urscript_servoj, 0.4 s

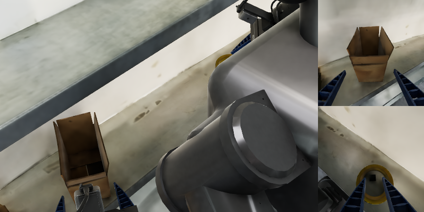R joints 25 -62 -15 -138 110 -53 75, 302 -254 81, 50 42 -76, 64 -77 0, 34. L joints 58 30 17 -128 -45 -39 15, 221 288 101, 87 -42 -27, -44 -90 0, 100. Camera -123 416 788, 47 -43 -77, -67 -74 0
servoj([0.4382, -1.0865, -0.2644, -2.4111, 1.9142, -0.9277, 1.3007]) # right
rq_move(170) # right
servoj([1.0165, 0.5305, 0.2975, -2.2332, -0.7857, -0.6726, 0.2666]) # left
rq_move(2) # left

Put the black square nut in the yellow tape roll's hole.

servoj([0.4985, -1.0627, -0.3139, -2.4168, 1.8689, -0.8899, 1.2446]) # right
rq_move(141) # right
rq_move(1) # left
